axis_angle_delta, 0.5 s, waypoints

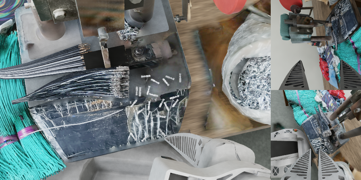R 431 -50 117, 39 35 -85, 92 -16 36, 21. L 368 265 226, 94 0 -35, -35 1 -94, 119. Camera 301 -3 803, 30 2 -95, 10 -99 1

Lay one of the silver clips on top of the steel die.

right position: 2.3 5.1 -2.6; rotation: -0.62 0.19 0.76 43.3; gripper: 2.1
